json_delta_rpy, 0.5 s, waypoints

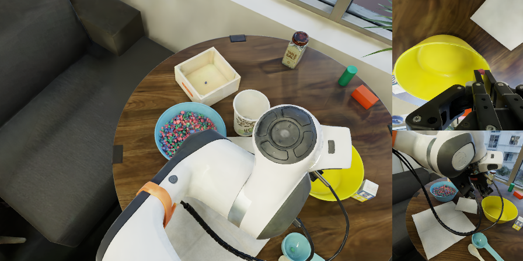R 693 -57 122, 44 -7 -90, 18 98 2, 9. Camera 353 -57 742, 35 29 -89, 65 -76 1

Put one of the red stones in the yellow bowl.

{"arm": {"position": {"x": 45.1, "y": -60.1, "z": -40.0}, "rotation": {"roll": -0.4, "pitch": 2.3, "yaw": 1.1}, "grip": 0.00}}
